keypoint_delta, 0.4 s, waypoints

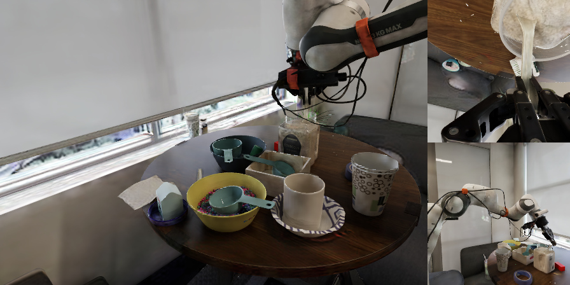R 271 221 824, 25 84 48, -93 6 37, 12. Camera 401, -3 38 92, 100 7 0

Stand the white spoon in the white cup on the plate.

R503406516487503504508501495
